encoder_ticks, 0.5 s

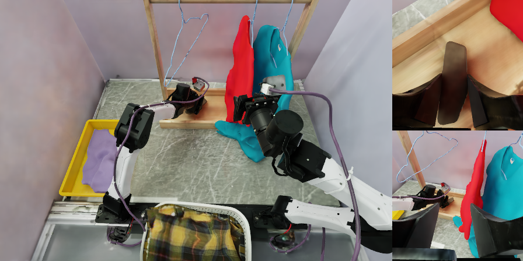R joints 58 52 65 -8 45 -3, 245 -133 425, 97 23 7, 23 -97 0, 61. L joints -25 133 92 8 8 6, 545 27 40, 70 -48 -53, -57 -82 -2, 44. Camera -185 -11 884, 56 4 -83, 3 -100 -2
2709,2641,2790,1955,2559,2010,61,1760,3564,3099,2142,2135,2117,44

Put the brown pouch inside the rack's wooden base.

2709,2641,2790,1955,2559,2010,62,1760,3570,3091,2146,2134,2115,0
